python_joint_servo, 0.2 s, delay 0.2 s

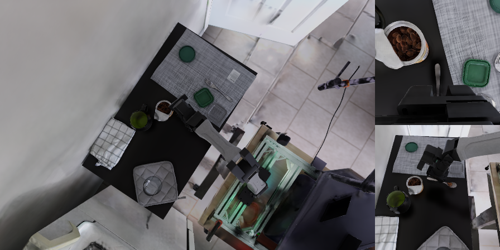R joints -10 127 99 -46 3 5, 444 -85 41, 27 -10 -96, -27 -96 2, 5. Camera 414 -2 1190, 3 -5 -100, -82 -58 0
arm.servo_j([-0.179, 2.217, 1.733, -0.795, 0.047, 0.081])
arm.gripper.move(0.005)

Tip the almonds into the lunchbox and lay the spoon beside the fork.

arm.servo_j([-0.175, 2.199, 1.769, -0.847, 0.030, 0.075])
arm.gripper.move(0.000)
